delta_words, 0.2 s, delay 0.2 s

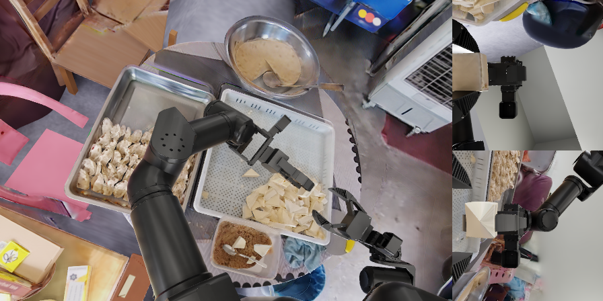R 478 712 183, -82 0 58, 55 -33 77, 74. L 435 712 217, 82 2 -57, -18 -94 -30, 44. Camera 913, 24 89 38, 96 -26 0

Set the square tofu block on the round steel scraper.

R left 8 away 5 tipaway 0 close 1 L right 8 near 4 tipnear 1 tipright 1 close 2
